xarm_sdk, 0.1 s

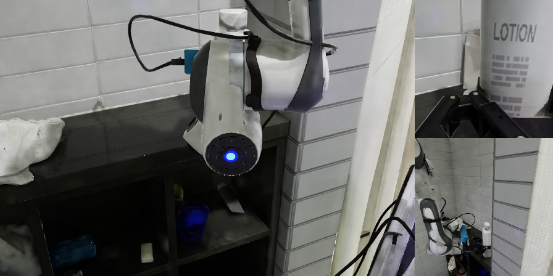R 448 -335 374, 45 -88 -12, -89 -46 2, 64. Camera 73 412 738, 43 -75 -51, -87 -50 0
arm.set_servo_cartesian([448.3, -335.2, 373.9, 170.5, -82.8, -53.2])
arm.set_gripper_position(615)

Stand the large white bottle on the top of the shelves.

arm.set_servo_cartesian([462.2, -343.1, 369.5, 178.5, -83.8, -61.4])
arm.set_gripper_position(221)
